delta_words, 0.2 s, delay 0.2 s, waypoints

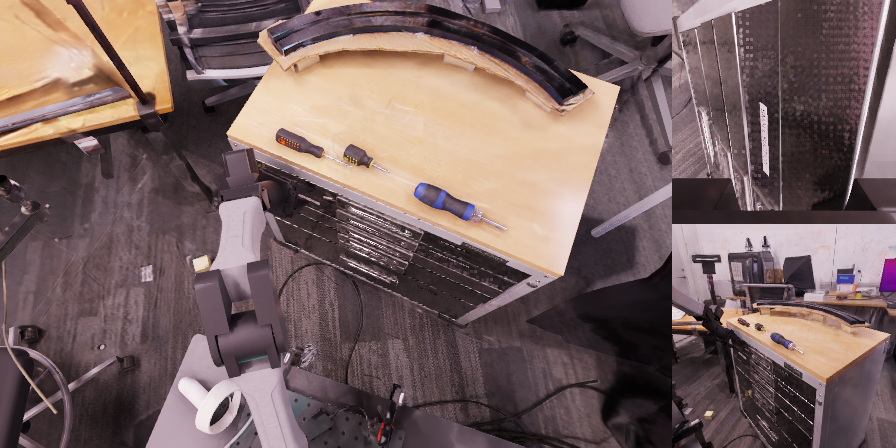R -82 863 387, 33 79 51, 32 -60 73, 26. Camera 770, -2 94 35, 100 2 0

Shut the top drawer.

R left 15 down 8 away 2 tipaway 4 ccw 2 tipleft 2 open 1
